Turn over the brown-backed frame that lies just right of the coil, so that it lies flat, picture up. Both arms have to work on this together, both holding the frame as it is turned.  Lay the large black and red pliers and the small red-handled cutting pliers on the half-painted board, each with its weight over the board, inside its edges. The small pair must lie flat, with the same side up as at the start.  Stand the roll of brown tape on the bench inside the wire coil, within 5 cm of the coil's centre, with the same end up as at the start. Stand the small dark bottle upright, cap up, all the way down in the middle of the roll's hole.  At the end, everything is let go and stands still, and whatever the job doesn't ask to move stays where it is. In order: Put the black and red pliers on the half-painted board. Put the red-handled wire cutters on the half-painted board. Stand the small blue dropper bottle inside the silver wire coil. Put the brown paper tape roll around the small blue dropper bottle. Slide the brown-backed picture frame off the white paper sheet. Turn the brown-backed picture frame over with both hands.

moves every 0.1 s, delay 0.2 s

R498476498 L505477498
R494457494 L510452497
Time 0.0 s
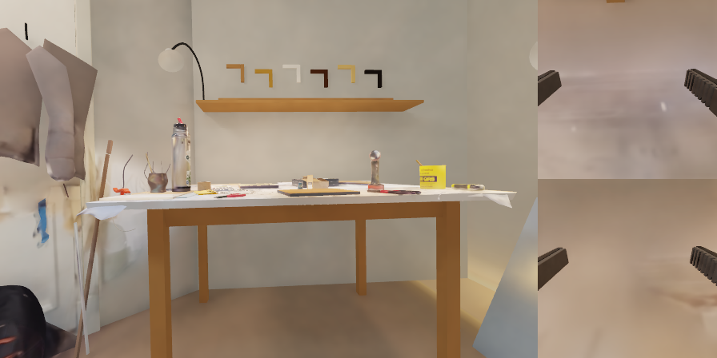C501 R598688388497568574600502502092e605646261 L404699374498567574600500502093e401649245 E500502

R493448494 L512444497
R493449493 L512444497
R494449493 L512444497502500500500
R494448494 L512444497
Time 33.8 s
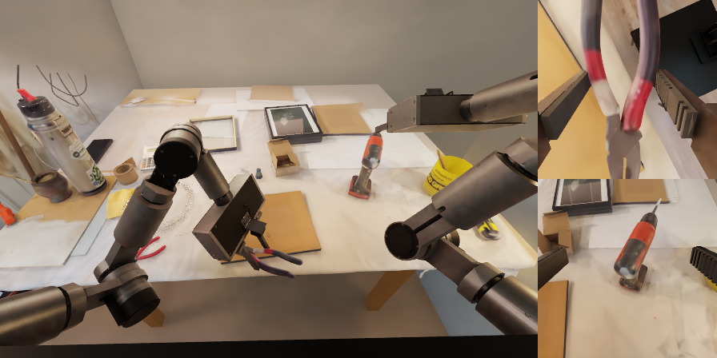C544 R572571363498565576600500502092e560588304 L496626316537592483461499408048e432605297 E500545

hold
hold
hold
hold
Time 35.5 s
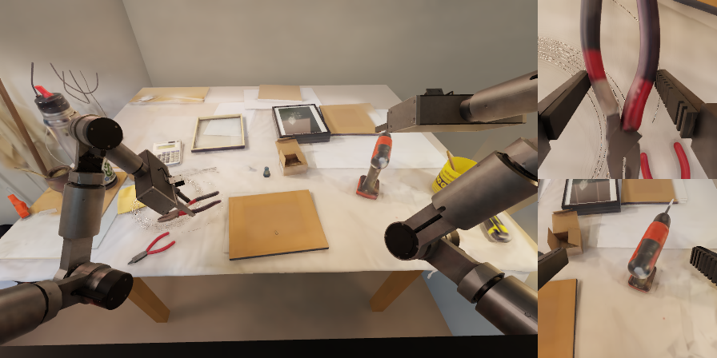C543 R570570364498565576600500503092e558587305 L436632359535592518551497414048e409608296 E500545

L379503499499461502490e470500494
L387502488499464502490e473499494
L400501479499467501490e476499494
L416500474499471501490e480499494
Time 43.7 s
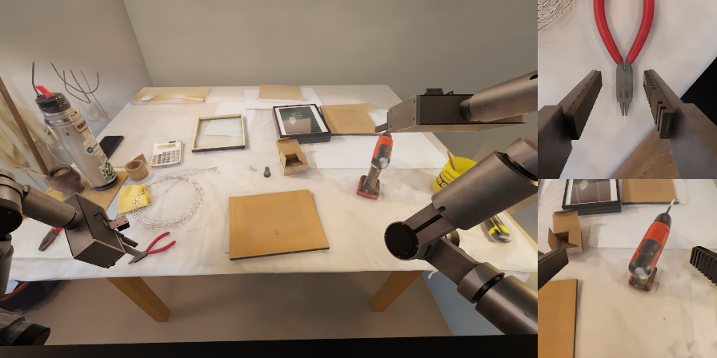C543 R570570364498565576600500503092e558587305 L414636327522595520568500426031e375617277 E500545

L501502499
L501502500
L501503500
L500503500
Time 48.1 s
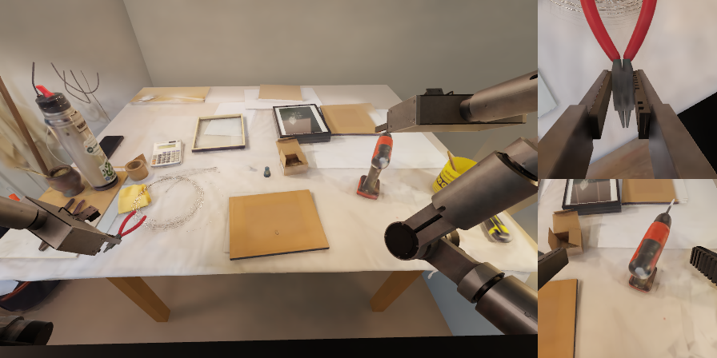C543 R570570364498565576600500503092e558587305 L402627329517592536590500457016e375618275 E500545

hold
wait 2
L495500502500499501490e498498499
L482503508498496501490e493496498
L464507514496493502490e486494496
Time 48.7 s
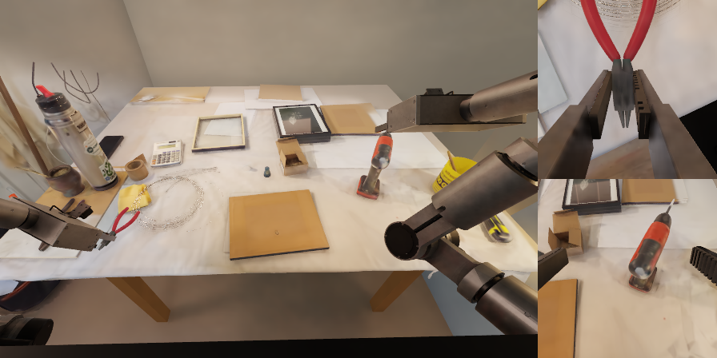C543 R570570364498565576600500503092e558587305 L399626330516591538592500462016e375617275 E500545

L446510518495490503490e480491493
L432511519495488502490e477489492
L421510515496487501490e475487490
L415509510496486501490e474485490
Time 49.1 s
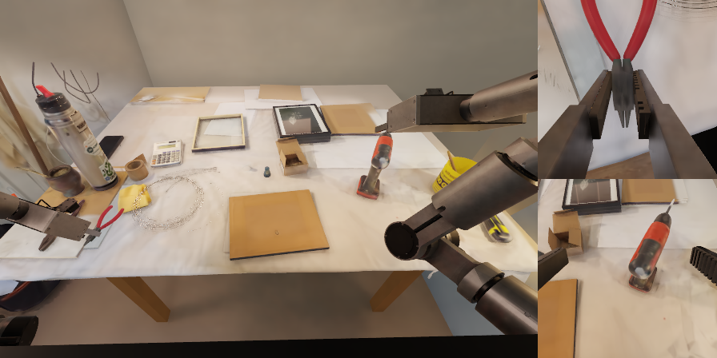C543 R570570364498565576600500503092e558587305 L382630335509594534596500472016e369615273 E500545

L414507503497486501490e475484490
L420505497498487500490e478485490
L431503494499489499490e482487492
L448501493500492500490e487489494
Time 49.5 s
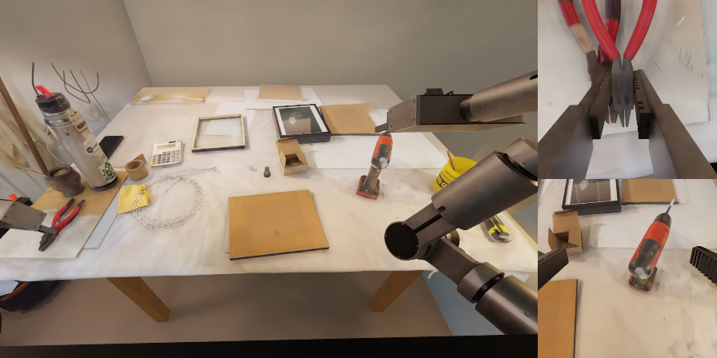C543 R570570364498565576600500503092e558587305 L347634338502595530600500491016e359610269 E500545

L469500494500495500490e492493496
L488499497e497497498
L498499500
hold
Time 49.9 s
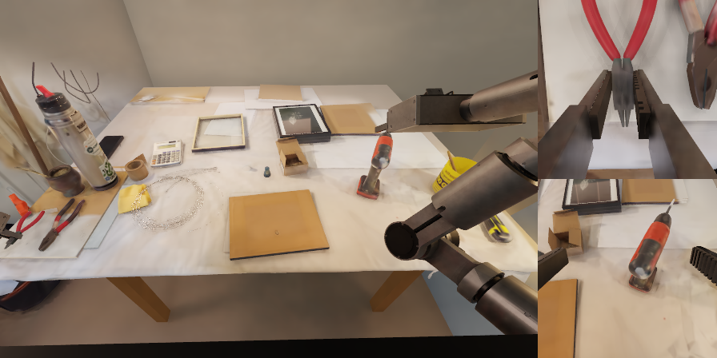C543 R570570364498565576600500503092e558587305 L329635335500595530600500502016e354606266 E500545

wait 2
L500500500
L500502500
L500503500
L500503500
L500503500
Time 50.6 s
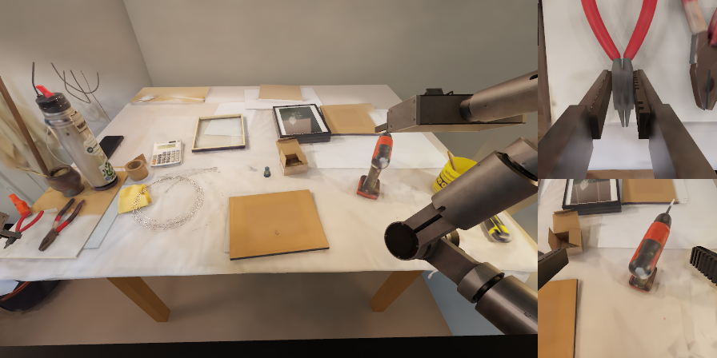C543 R570570364498565576600500503092e558587305 L328635335500595530600500502016e354606266 E500545

L499503500
L499503500
L500503500
L500502500
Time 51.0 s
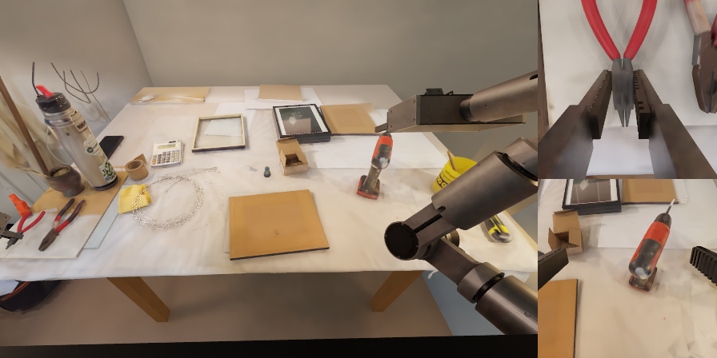C543 R570570364498565576600500503092e558587305 L328636336500595531600500502016e354607266 E500545

L500503500
L500503500
L500503500
L500503500
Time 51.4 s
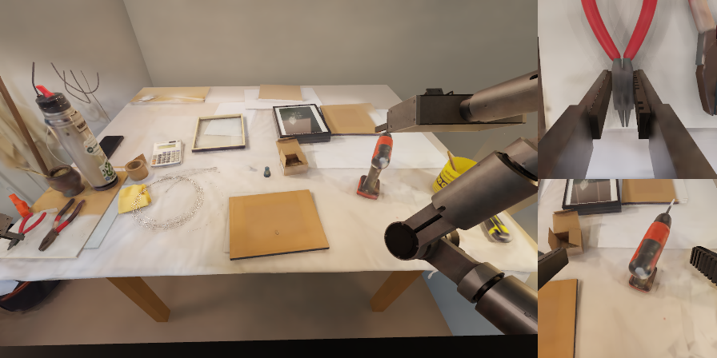C543 R570570364498565576600500503092e558587305 L328638336500595531600500502016e355607266 E500545

hold
L500502500
L500503500
L500502499
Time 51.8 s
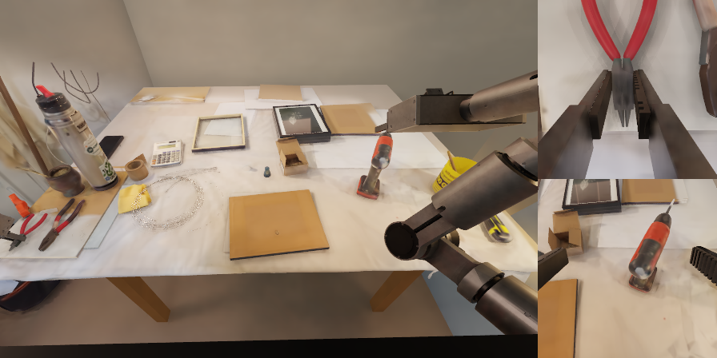C543 R570570364498565576600500503092e558587305 L328639336500595531600500502016e355608265 E500545

L501502500
L500502500
L500502500
hold
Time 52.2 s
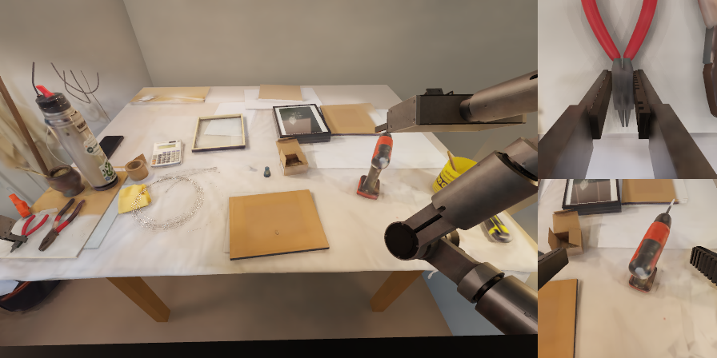C543 R570570364498565576600500503092e558587305 L328640336500595531600500502016e355609265 E500545

hold
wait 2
L500499500500500500529
L500499500500500500529
L500499500500500500523
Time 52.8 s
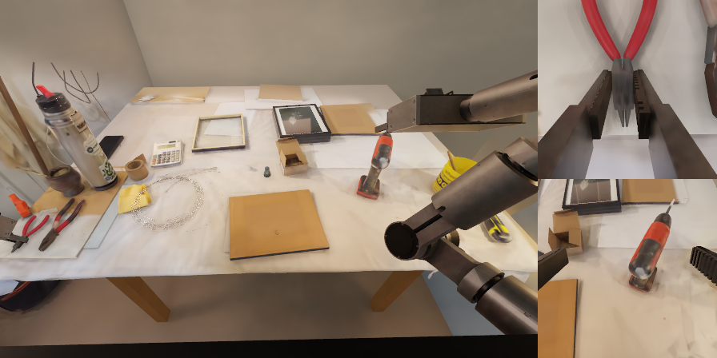C543 R570570364498565576600500503092e558587305 L328641336500595531600500502018e355609264 E500545

L500499500500500500510
hold
hold
hold
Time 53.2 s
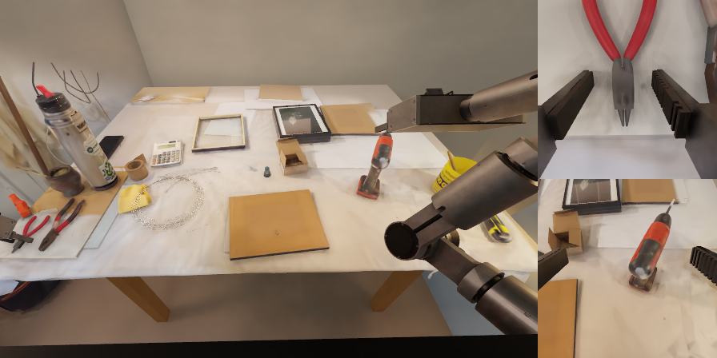C543 R570570364498565576600500503092e558587305 L328641336500595531600500502044e355609265 E500545

L500486500
L500474500
L515471505502502500500
L531473509504503500500
L537475511505504500500
L536475511505504499500
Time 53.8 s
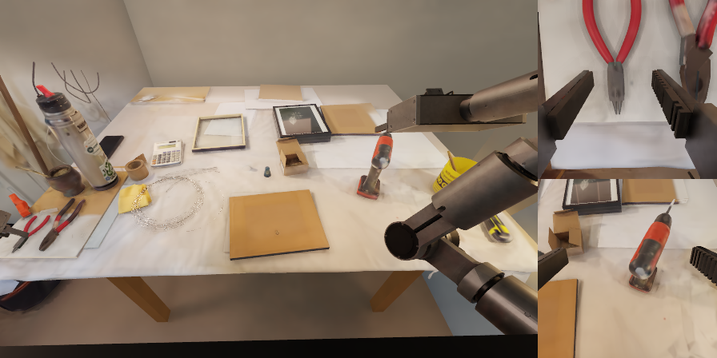C543 R570570364498565576600500503092e558587305 L332632336500595532600500500044e355606268 E500545

L536475510505504499500
L537475510505504500500
L537475511505504500500
L536474511505504500500
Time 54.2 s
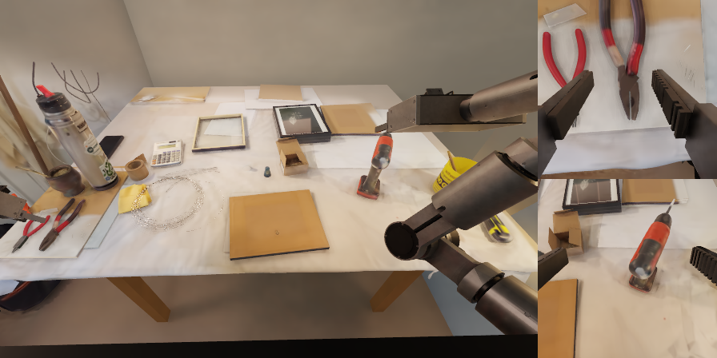C543 R570570364498565576600500503092e558587305 L347622341502592538600500495044e359606274 E500545

L536474510505504499500
L537474510505504499500
L522485506503503500500
L506495502
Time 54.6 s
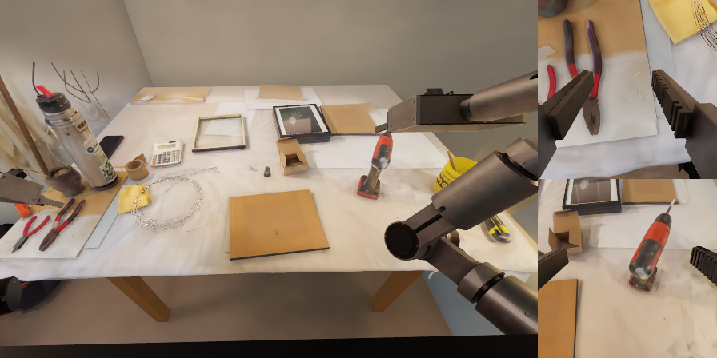C543 R570570364498565576600500503092e558587305 L363612346505589545599500489044e364604281 E500545

hold
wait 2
L503500504e501498502
L515503514499501497500e506498506
L530506526499502495500e512497511
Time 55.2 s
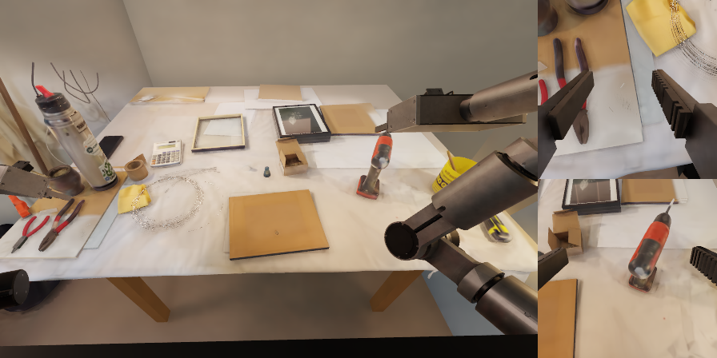C543 R570570364498565576600500503092e558587305 L367609348506588547599500487044e367603285 E500545

L547508537499504493500e518496516
L562511546498505492500e524494520
L576513550498505492500e529492523
L589514550498505493500e534490524
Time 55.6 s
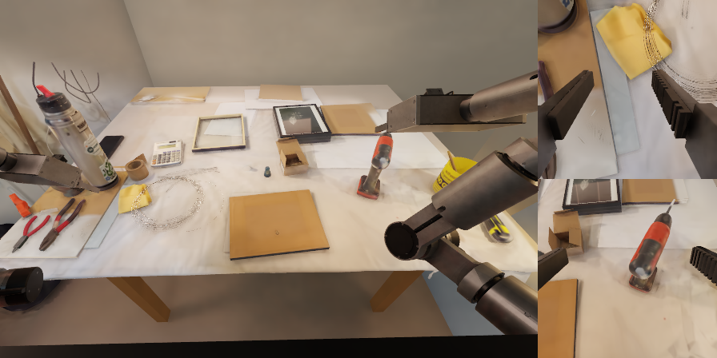C543 R570570364498565576600500503092e558587305 L381613360515589544598492483044e372602289 E500545

L598515547499506495500e538487525
L604515543500506497500e541484524
L606514536501506499500e544480523
L604512529503506501500e545478520
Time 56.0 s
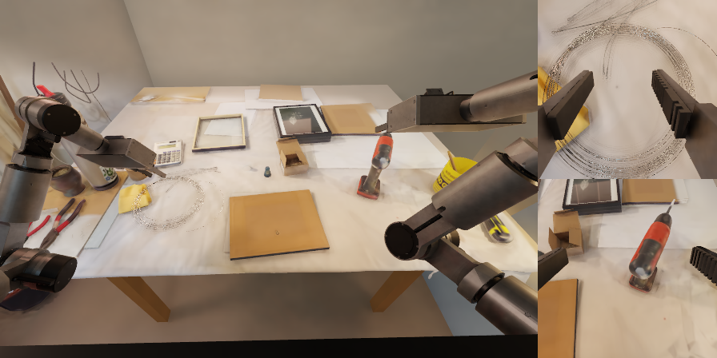C543 R570570364498565576600500503092e558587305 L419621382526588540596483477044e386598300 E500545

L598511524505506502500e544476517
L590508519507505504500e543476513
L580504515509505504500e541476510
L569500512510505504500e536477506
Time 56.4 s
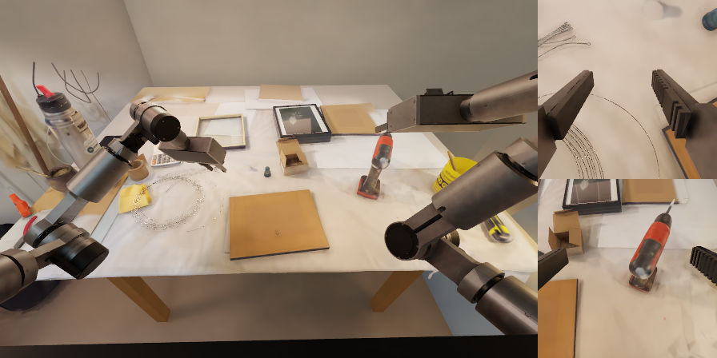C543 R570570364498565576600500503092e558587305 L461628395527586542594486469044e404589308 E500545

L555498510510504504500e532479504
L543496508509504503500e526482502
L531495506506503502500e520486500
L517496503504502502500e513491500
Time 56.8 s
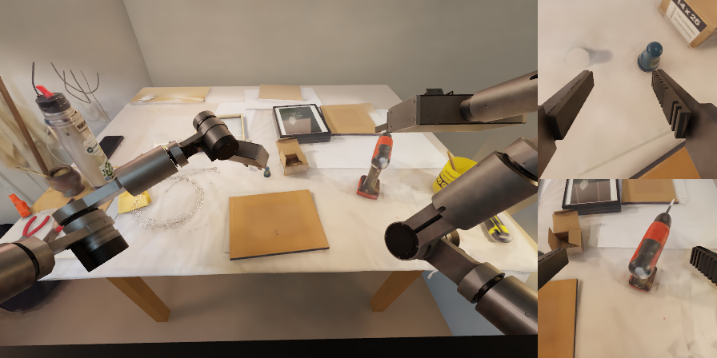C543 R570570364498565576600500503092e558587305 L487629401525582552592496462044e419581311 E500545

L507497501e504496500
hold
hold
hold
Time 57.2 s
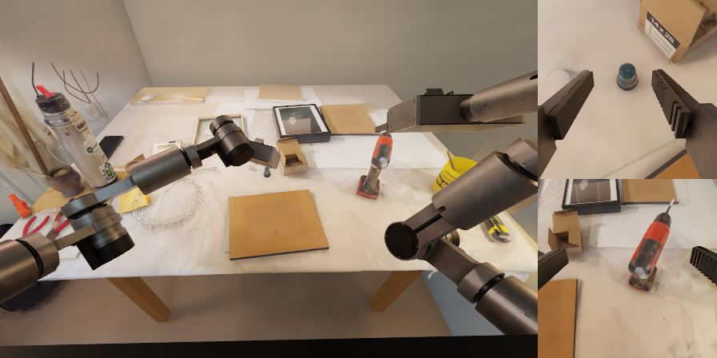C543 R570570364498565576600500503092e558587305 L493628402524579556591501459044e424578312 E500545

hold
L503504504e506500498
L508518512500499499500e518501495
L512529514e527502491
L510526507500501500500e523501492
L506512501e511500496
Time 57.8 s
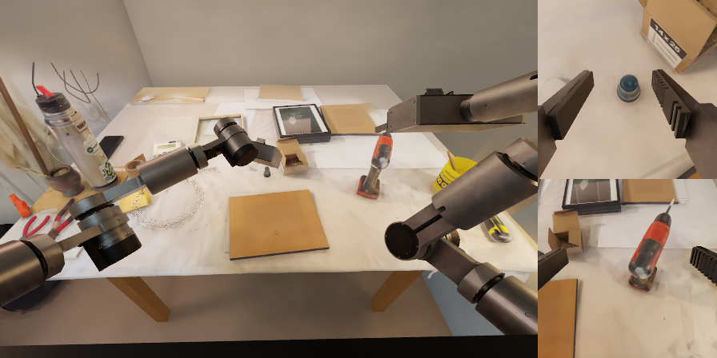C543 R570570364498565576600500503092e558587305 L495632406524579557592500460044e427578311 E500545

L502502500
hold
hold
hold
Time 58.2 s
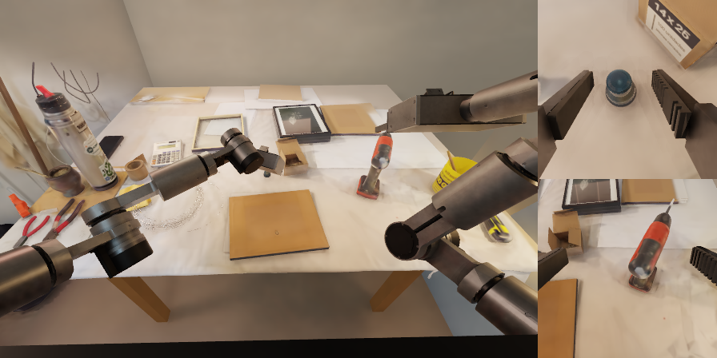C543 R570570364498565576600500503092e558587305 L497638407525579556591500459044e432579309 E500545

L500499500500500500464
L500499500500500500464
L500499500500500500474
L500499500500500500487
L500499500500500500493
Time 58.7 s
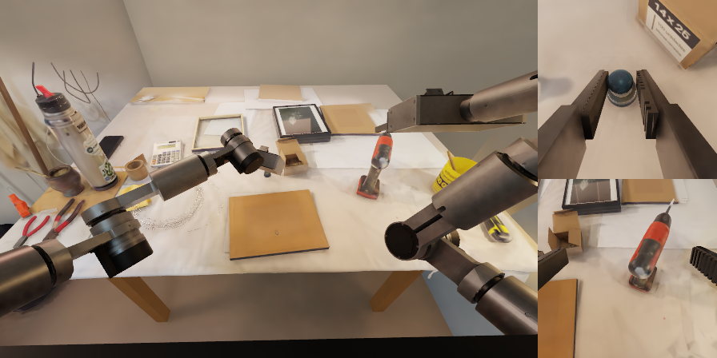C543 R570570364498565576600500503092e558587305 L497638407525579556591500459019e432579309 E500545

L500499500500500500493
L500499500500500500493
L500486500
L500474500
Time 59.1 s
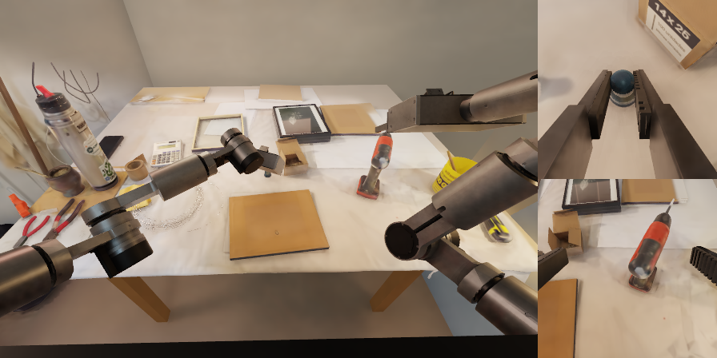C543 R570570364498565576600500503092e558587305 L497638407525579556591500459016e432579309 E500545

L489471496
L477474492
L470477491e476516501
L470477490e479515499
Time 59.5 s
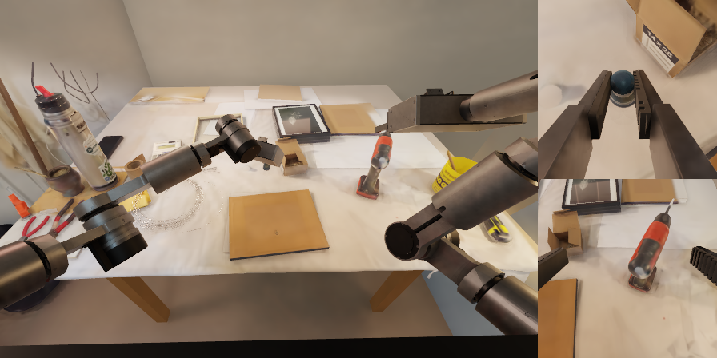C543 R570570364498565576600500503092e558587305 L494627406525579556591500459016e428578310 E500545

L482488494
L494497499
hold
hold
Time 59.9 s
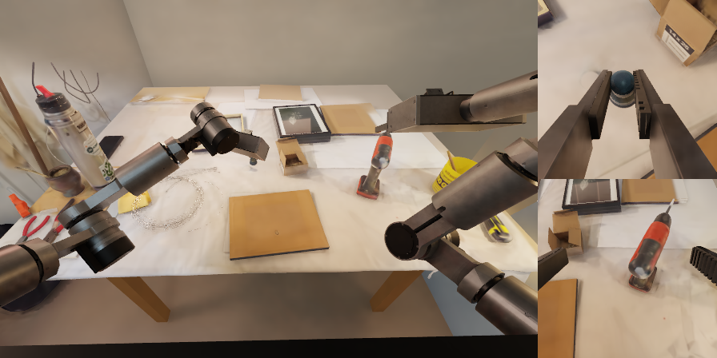C543 R570570364498565576600500503092e558587305 L485620403525579557591501459016e420582311 E500545

hold
L497501500499499500490e501500499
L488504498499495501490e500507497
L474507495499489502490e498517494
L460511493500484502490e496525490
L448512490500479502490e495532486
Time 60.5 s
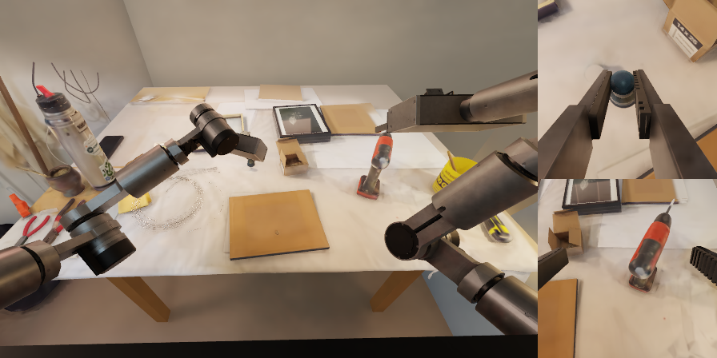C543 R570570364498565576600500503092e558587305 L482622402521580557593501464016e420585310 E500545

L435513486500474502490e495534483
L425512481500471501490e495535479
L419511475501468500490e495535477
L418511468501466499490e495533476
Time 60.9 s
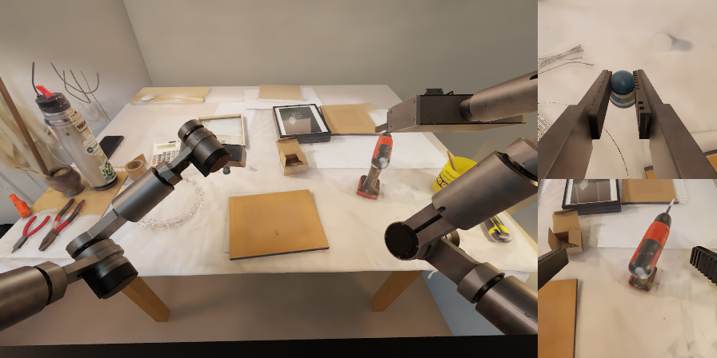C543 R570570364498565576600500503092e558587305 L458626396499580561600503497016e418598304 E500545

L423510463501467499490e495528477
L434509462501471499490e496523479
L450507467500478499490e497517483
L471504479500487499490e498509490
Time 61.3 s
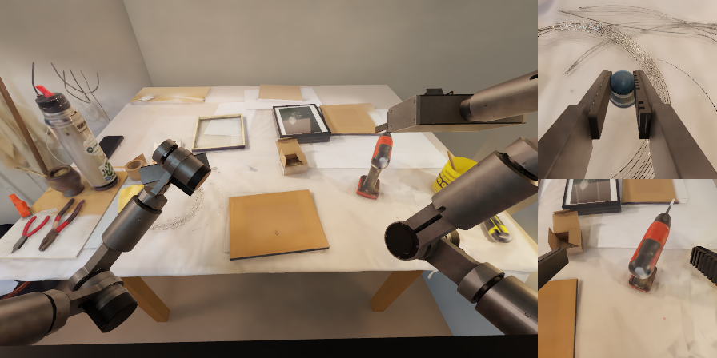C543 R570570364498565576600500503092e558587305 L426630382472579555590501544016e417611295 E500545

L489501492500495500490e499503496
L498500499
hold
hold
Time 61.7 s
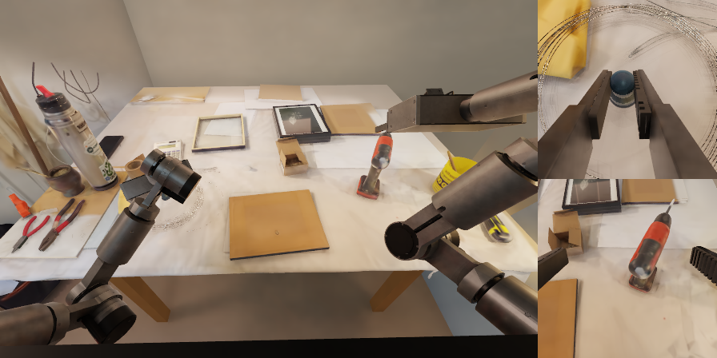C543 R570570364498565576600500503092e558587305 L415632374464579550581501558016e416615290 E500545

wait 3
L500500500
L500502500
L500502499
L500503499
L500503500
L500503500
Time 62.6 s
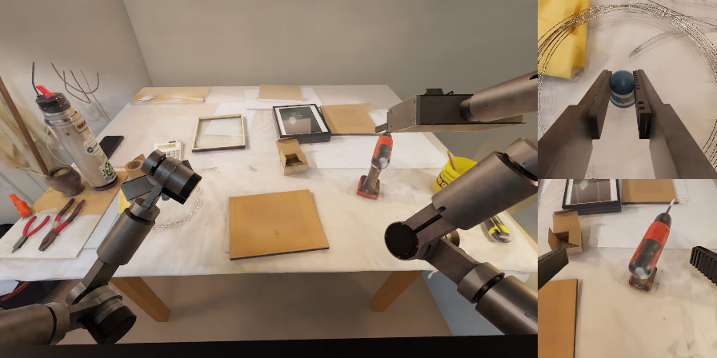C543 R570570364498565576600500503092e558587305 L415633374464579550581501558016e416615290 E500545

L500503500
L500502500
L500502500
L499503500
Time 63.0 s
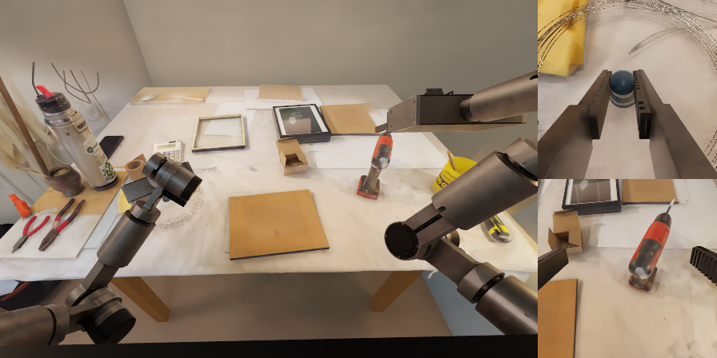C543 R570570364498565576600500503092e558587305 L415634374464579550581501558016e416616289 E500545

L499503500
L500503500
L500503500
L500502500
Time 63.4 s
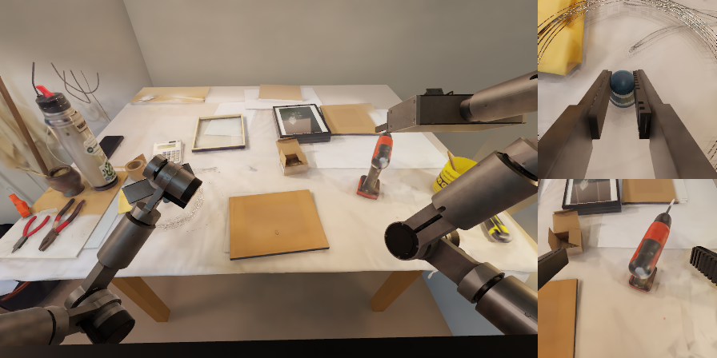C543 R570570364498565576600500503092e558587305 L415636374464579550581501558016e415617289 E500545

L500502500
L500503500
L500502500
L500502500
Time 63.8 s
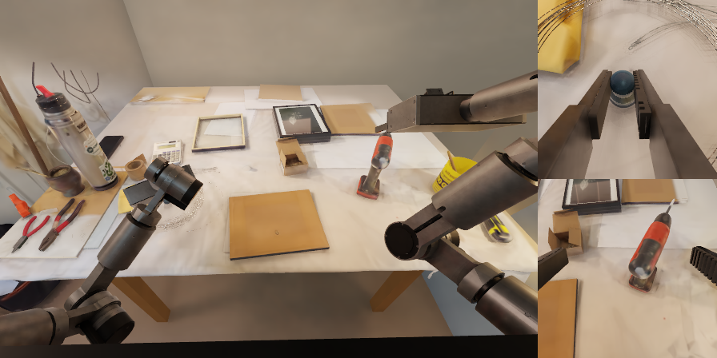C543 R570570364498565576600500503092e558587305 L415637374464579550581501558016e415617288 E500545

L500502500
L500502499
hold
hold
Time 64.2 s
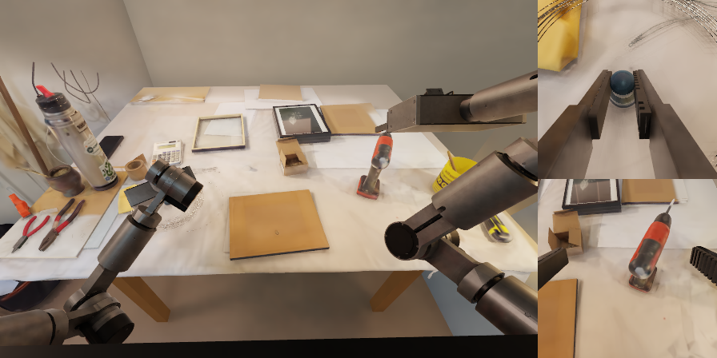C543 R570570364498565576600500503092e558587305 L415638374464579550581501558016e415618288 E500545

hold
hold
L500499500500500500540
L500498500500500500540
L500498500500500500540
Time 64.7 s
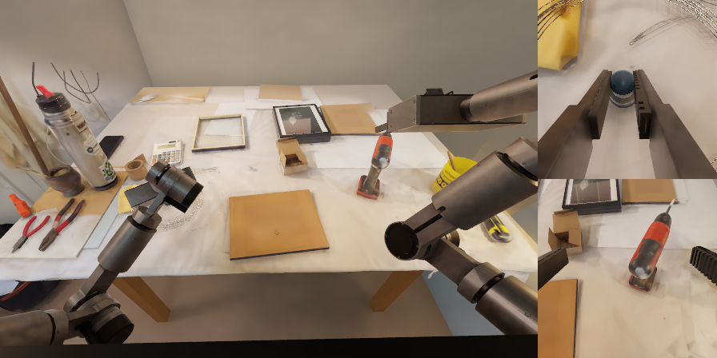C543 R570570364498565576600500503092e558587305 L415638374464579550581501558020e415618288 E500545

L500498500500500500540
L500488500500500500536
L500478500500500500523
L489470511501500500510
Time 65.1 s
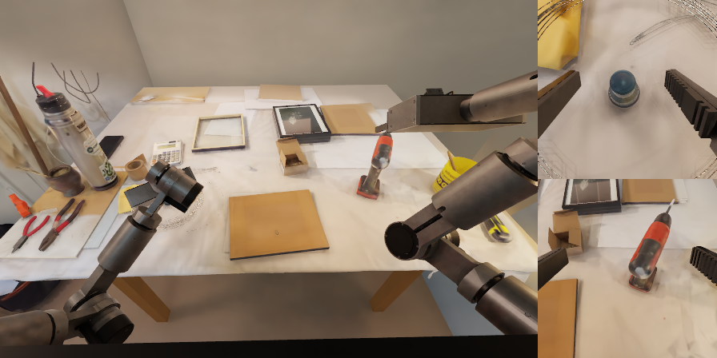C543 R570570364498565576600500503092e558587305 L415638374463579549581501558070e415617288 E500545

L479466522
L485479515
L496492504
hold
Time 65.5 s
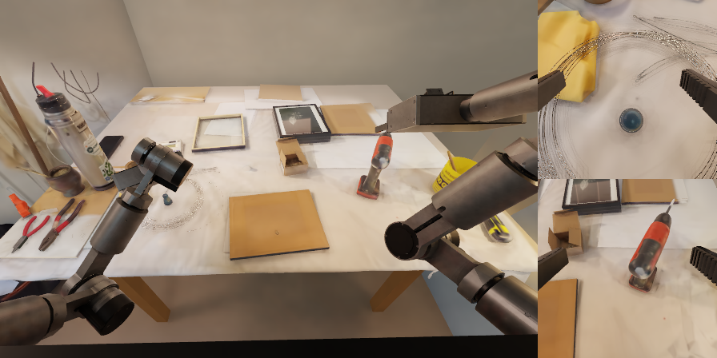C543 R570570364498565576600500503092e558587305 L410627379463578550581501559086e414612294 E500545

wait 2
L498499503e500496502
L491497513500497501500e498491507
L483495524501494502500e496484513
L475493532502492503500e494478517
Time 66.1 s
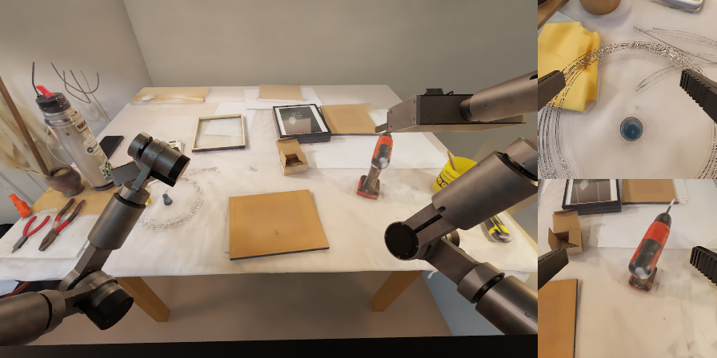C543 R570570364498565576600500503092e558587305 L409627380463578550581501559086e413610296 E500545

L469493535502490503500e492475518
L465492534503490502500e492472518
L464492530503490501500e492473516
L467493524502491500500e494474514
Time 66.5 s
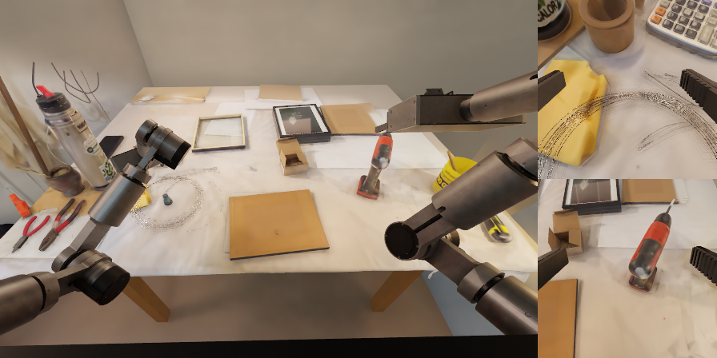C543 R570570364498565576600500503092e558587305 L397625393454576546572503569086e411602302 E500545

L474494518501493500500e495478511
L484495510501496500500e497486507
L494496504e499494502
L499499501
